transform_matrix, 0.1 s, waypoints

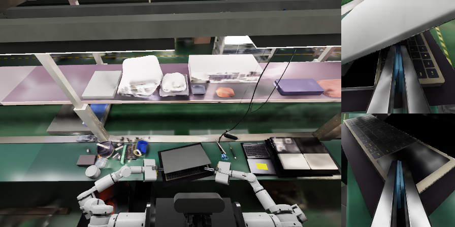R 387 -179 31, 34 84 -43, 93 -37 0, 0. L 374 140 63, 15 -90 -41, -99 -16 -1, 0. Camera -42 73 1251, 64 2 -77, 0 -100 -3
right matrix: 0.161 0.928 0.335 0.387 0.399 -0.372 0.838 -0.179 0.903 -0.001 -0.430 0.031; gripper: 0.000
left matrix: 0.061 -0.987 0.146 0.374 -0.410 -0.159 -0.898 0.140 0.910 -0.005 -0.414 0.063; gripper: 0.000

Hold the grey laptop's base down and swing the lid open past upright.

right matrix: 0.175 0.926 0.335 0.388 0.402 -0.378 0.834 -0.179 0.899 -0.011 -0.438 0.031
left matrix: 0.067 -0.988 0.140 0.375 -0.407 -0.155 -0.900 0.140 0.911 0.004 -0.413 0.062
